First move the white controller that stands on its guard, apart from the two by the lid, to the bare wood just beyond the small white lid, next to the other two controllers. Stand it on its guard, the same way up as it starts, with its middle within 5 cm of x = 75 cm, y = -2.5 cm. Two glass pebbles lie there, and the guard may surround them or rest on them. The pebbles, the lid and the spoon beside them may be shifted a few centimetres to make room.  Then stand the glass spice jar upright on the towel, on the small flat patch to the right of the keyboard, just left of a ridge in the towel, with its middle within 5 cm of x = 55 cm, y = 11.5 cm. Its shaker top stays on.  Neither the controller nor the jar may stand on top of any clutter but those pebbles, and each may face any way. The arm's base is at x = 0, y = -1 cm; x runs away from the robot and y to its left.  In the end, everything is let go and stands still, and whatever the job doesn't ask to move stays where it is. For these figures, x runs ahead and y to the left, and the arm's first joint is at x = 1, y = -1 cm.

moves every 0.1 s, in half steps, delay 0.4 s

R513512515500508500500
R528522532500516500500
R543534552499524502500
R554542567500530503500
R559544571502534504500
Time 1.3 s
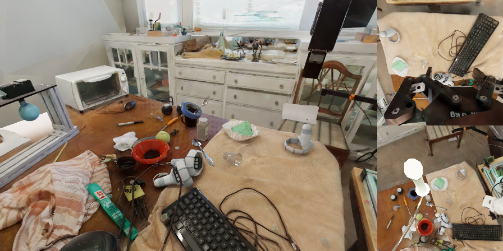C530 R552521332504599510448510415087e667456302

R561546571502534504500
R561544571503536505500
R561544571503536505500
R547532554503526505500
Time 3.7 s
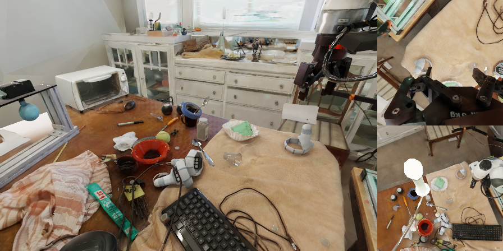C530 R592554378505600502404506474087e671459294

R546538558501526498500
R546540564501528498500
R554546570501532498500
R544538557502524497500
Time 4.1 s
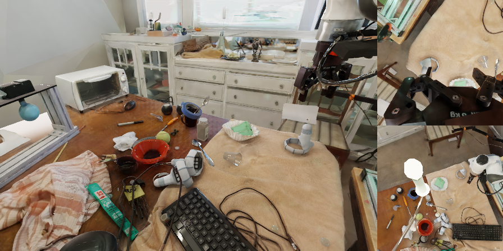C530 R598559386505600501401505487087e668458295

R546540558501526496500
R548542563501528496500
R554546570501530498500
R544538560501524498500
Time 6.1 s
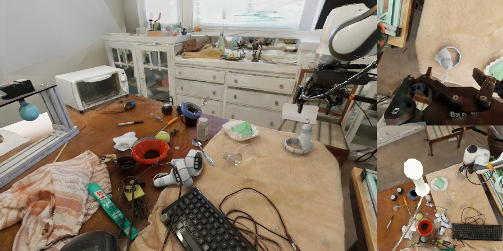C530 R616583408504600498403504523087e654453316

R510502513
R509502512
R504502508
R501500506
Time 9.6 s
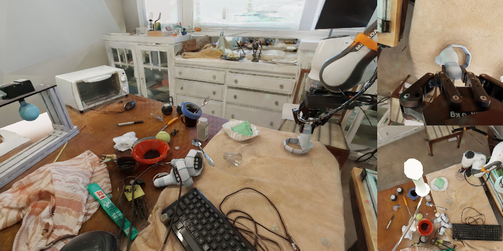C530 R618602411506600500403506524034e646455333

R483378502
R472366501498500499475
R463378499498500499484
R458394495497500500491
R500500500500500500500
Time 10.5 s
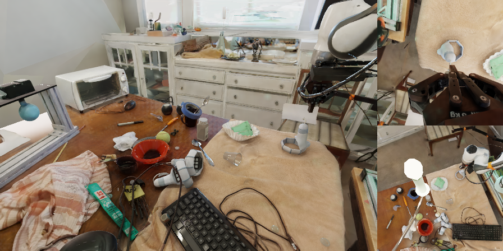C530 R616578412506600503403505525000e654453316

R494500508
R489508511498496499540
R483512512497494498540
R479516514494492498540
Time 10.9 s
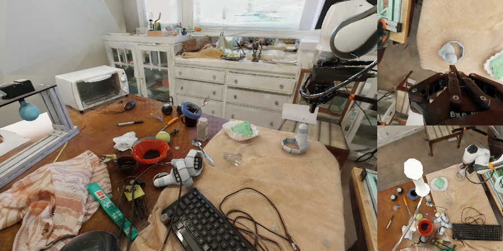C530 R617579411506600502403505525000e654453315

R475518516494492498540
R474520517494490498540
R472520516493488499540
R471520515493488499540
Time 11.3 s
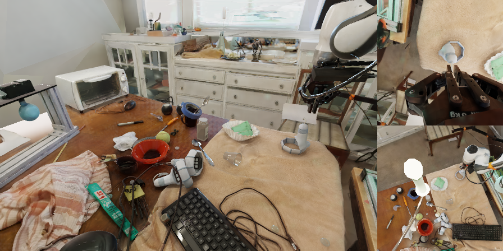C530 R617580411507600502403506525016e654453316

R473516515494490501539
R475512513494492501529
R479508511496494502520
R480504510496494502511
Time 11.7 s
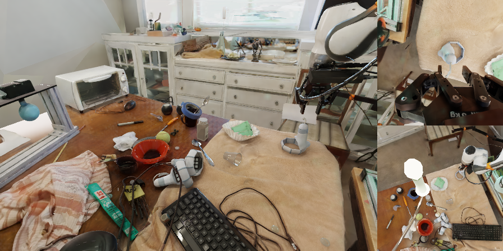C530 R616582412508600500403508523053e652453319

R480504510496494502500
R481502508496494502500
R482504506
R486504502
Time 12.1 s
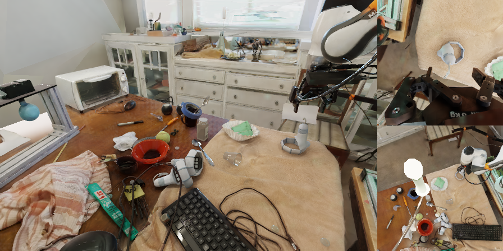C530 R615583412509600499403509521087e651453321

R493502499
hold
R501498496
R502496497
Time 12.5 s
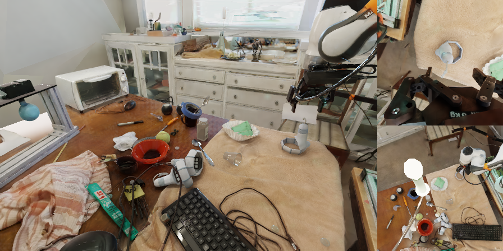C530 R613583413508600499402508519087e650454323

R504496495
R504496495
R502496497
R502496497
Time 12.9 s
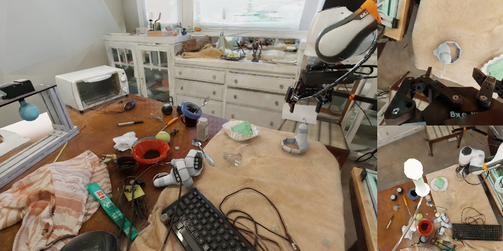C530 R612584414508600498402508518087e649454324

R501496498
R501496498
hold
hold
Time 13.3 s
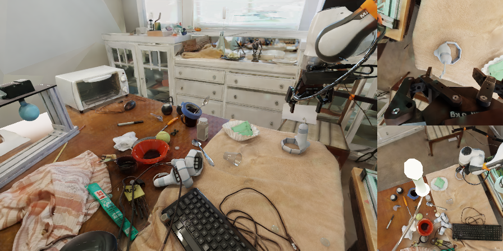C530 R612584414508600498402508518087e650454324

hold
hold
hold
hold
hold
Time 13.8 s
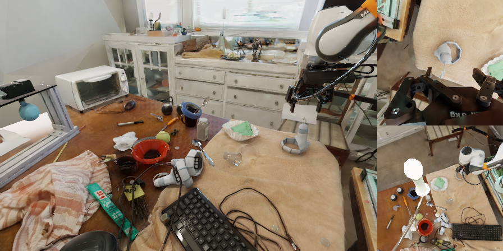C530 R612583414508600498402508518087e650454324

R502520497502502501500
R505538497
R505560497
R506578502506502502500
R505590506508504503500
R507596508508504503500
R507584511506504502500
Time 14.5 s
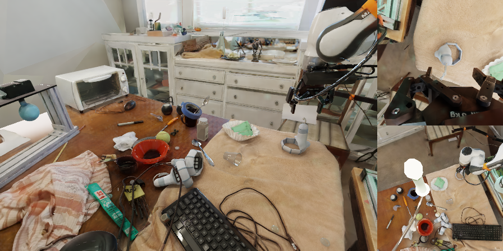C530 R613585412508600497402508518087e649454324

R506570512506504502500
R505546514504504501460
R503528515504504501460
R502516514504504501460
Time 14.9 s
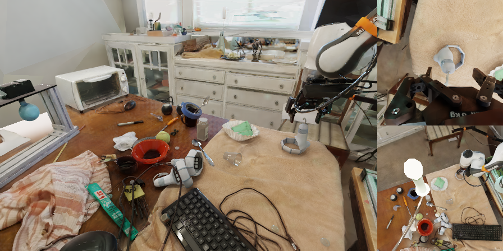C530 R614595411507600498402507519087e647454329

R501510516506504502460
R501510516506502502460
R499510514504502501460
R501510508504502501460
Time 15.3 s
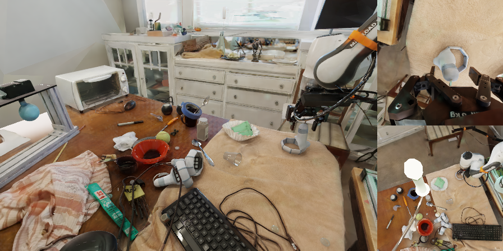C530 R614601411506600498402507519070e645455334

R501508506503502500464
R499508504503502500466
R500508503501500498466
R502508501501500498466
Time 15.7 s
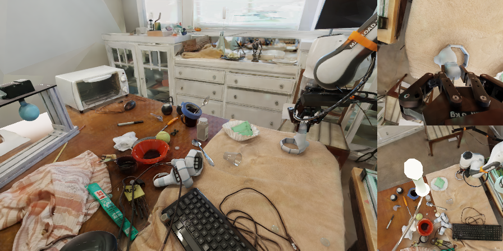C530 R614602412506600499402506520035e644455334

R502508501
R502508501
R500508500
R500508500
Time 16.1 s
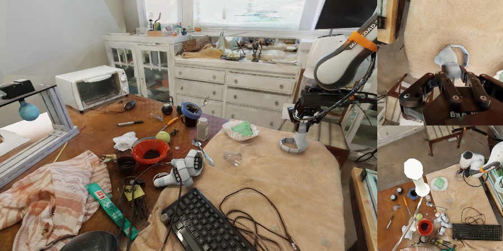C530 R614602412505600500402505521034e645455334

R500488500
R500468500
R500432500
R501398498
R502364497
R503342492
R504346488
R504360485
R505400481
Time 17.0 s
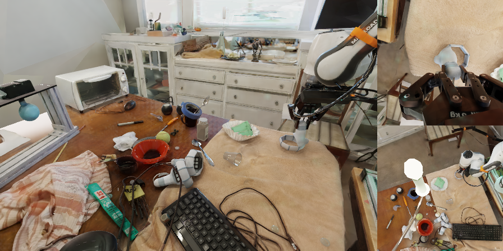C530 R614597414505600501402505522034e646455331

R505436481497496498490
R504464482495496496490
R504476482495496496490
R502478484495496496490
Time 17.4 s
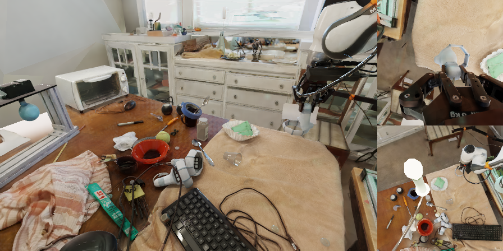C530 R614579415505600502403504522034e652453320

R503478487495496496490
R501478488497496498490
R502482491
R502488494
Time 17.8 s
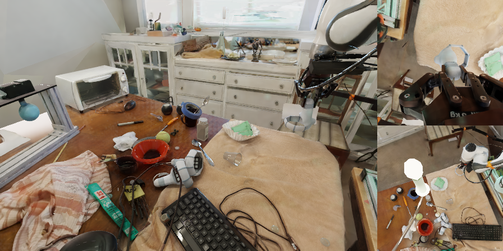C530 R614575414505600502403504522034e654453316

R502496497
hold
R501504498
R500506500
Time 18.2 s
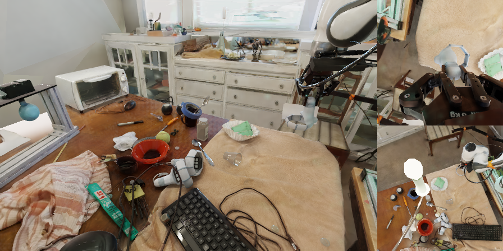C530 R614573413506600501403506522034e655453315

R500506500
R500506500
R500506500
R500504500
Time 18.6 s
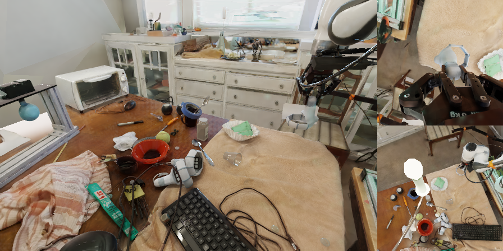C530 R614572412506600501402506520034e655453314

R500504500
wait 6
R474500505500496500490
R449498506500494500490
R423498508500490500490
R405496512500488500490
R395496514499490502490
R389498515499492502490
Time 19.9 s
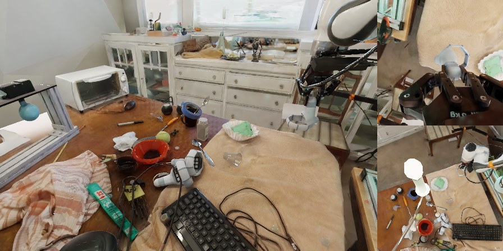C530 R614573412506600500402506519034e655453314

R388498514498494503490
R386498513498494503490
R414498509
R413498508496498502490
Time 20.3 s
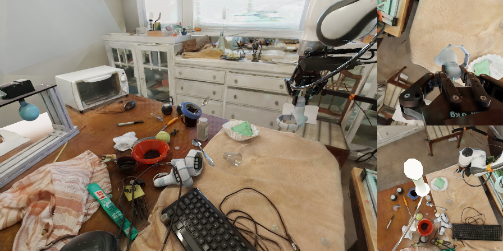C530 R602572413507600502401507511034e652453318

R410498508495496503490
R395496507495494503490
R416496503493498502490
R415496502494498501490
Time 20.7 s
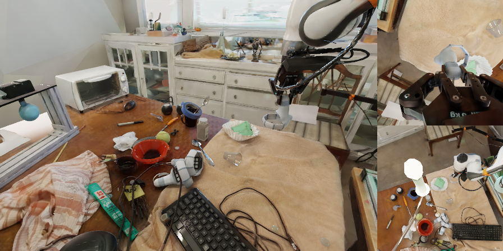C530 R589572414507600503400507504034e647454324

R410496501493498499490
R399494502494496501490
R419494500494498501490
R416496500493498499490
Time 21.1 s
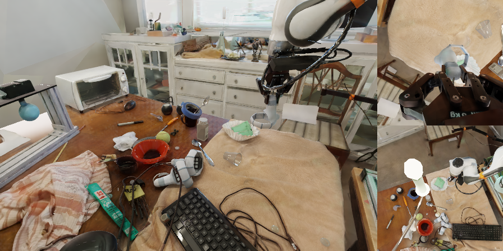C530 R577572416506600504400506498034e642455329

R413494501493496499490
R399492502493494499490
R419494500493496499490
R416496500493496499490
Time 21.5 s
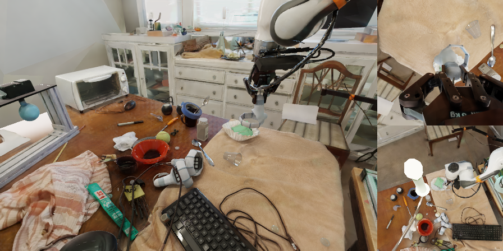C530 R566572416505600504400506493034e637456333

R412496502493496499490
R401492504496494499490
R419492503496496499490
R416494503496496499490
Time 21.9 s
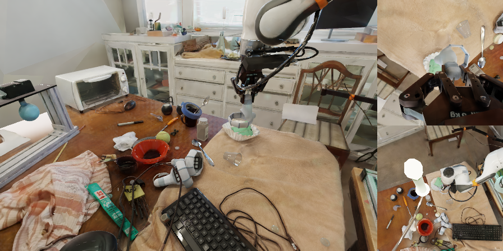C530 R554571417505600504401506488034e631459338

R414494506495494496490
R403492508495492496490
R422492505497494498490
R418494507497494498490
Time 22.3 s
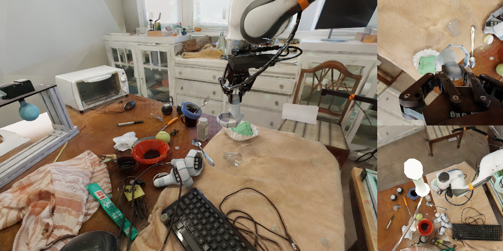C530 R543571417504600503402505483034e625462342

R415494508497494498490
R403492508497492498490
R421492507497494498490
R417494506496492499490
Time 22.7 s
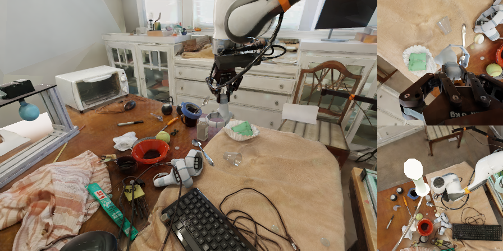C530 R531571418505600503403505478034e619466346

R413496508496492499490
R401496509496490499490
R397514508497488498490
R397532508497488498490
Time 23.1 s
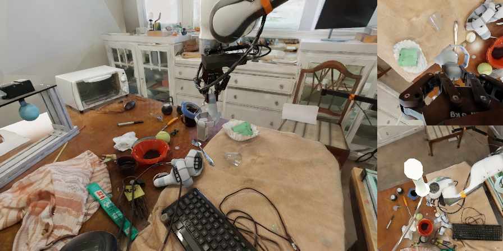C530 R520570418505600503404505473034e612471350

R407542506496490499490
R425560505496492499490
R442572506496494499490
R458568505
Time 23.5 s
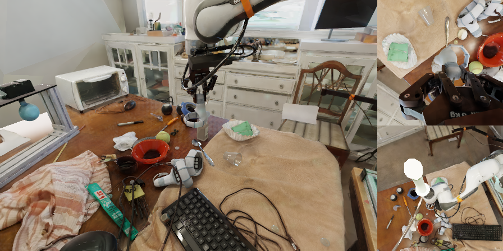C530 R508571419505600504405506469034e605478353

R466572504
R470570502
R470566502
R475544503
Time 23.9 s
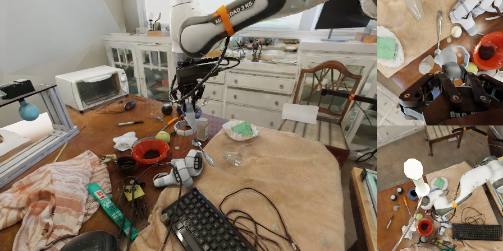C530 R499582419506600503407507465034e597488357

R478536503
R479528504
R479524504
R479522504
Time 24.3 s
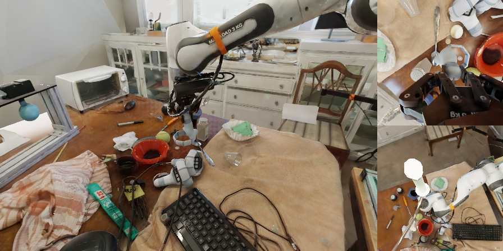C530 R497593418507600502407508463034e593494359

R481520505
R481516505
R484514505
R485514506
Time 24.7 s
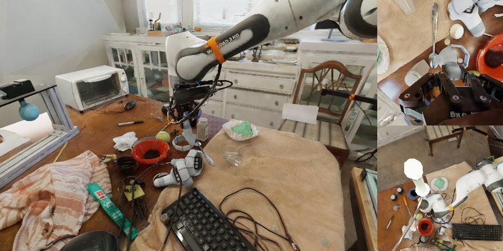C530 R496599418507600502407507463034e592497359

R485514506
R485510506
R485504506
R485504506
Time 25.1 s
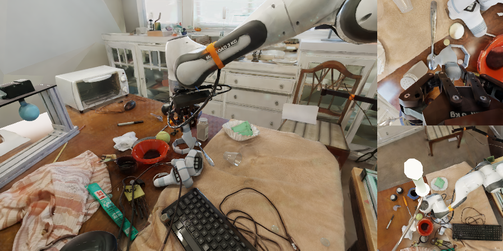C530 R496603418507600501408507463034e591499360

R485504506
R485504506
R486504505
R488504503
R489504504
R490504503
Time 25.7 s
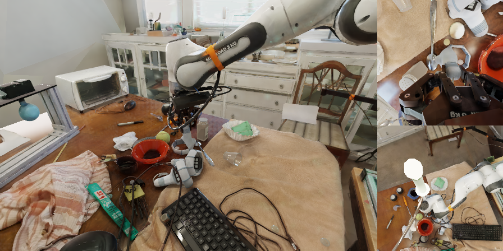C530 R496604418507600502408507463034e591499360

R493504502
R496504499
R498504499
R500504497
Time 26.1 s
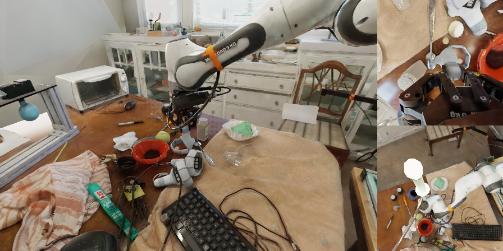C530 R495604419506600502407506463034e591500360

R500504497
R500504497
R500504497
R500504497
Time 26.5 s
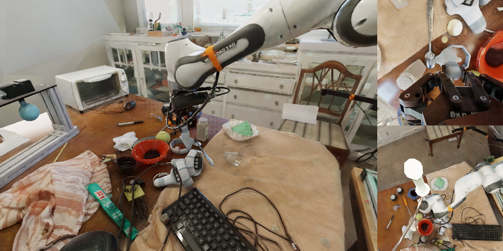C530 R494604419505600502407506464034e590501360

R501504496
R500504497
R500504497
R500504497500500500528
R500504497500500500528
R500504497500500500528
R501498498500500500521
R502486501500500500512
R502478504
R503480502
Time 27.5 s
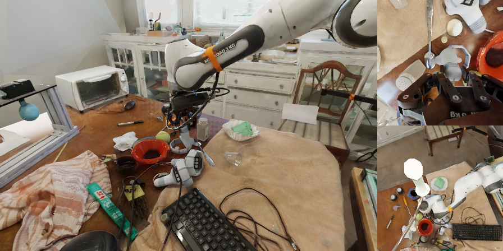C530 R494605419505600502407506464045e590501360

R507484501
R510490497
R512494497
R514498495
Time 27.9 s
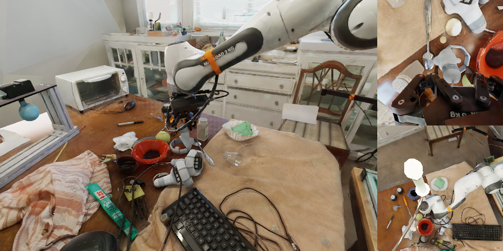C530 R493606419505600502407505464062e590502360

R512500494
R509500495
R506476495498500499507
R502452497498500499507
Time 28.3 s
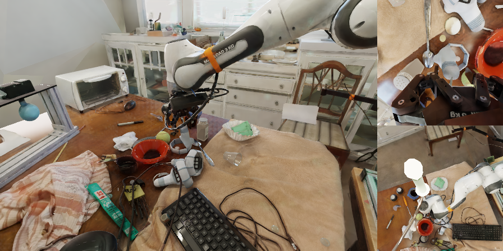C530 R493604419504600503407505464062e590501360

R498410496499500502509
R494378495
R503372505498488503500
R515378517495476503500
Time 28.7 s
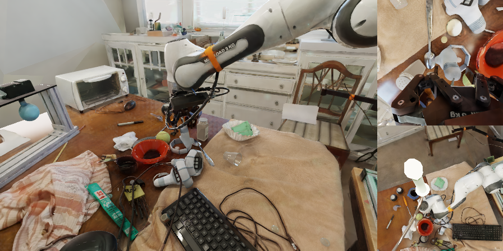C530 R494603419506600502407506464066e590500360

R531424532495462503500
R544464547494452505500
R552498553492448507500
R558514553492444507500
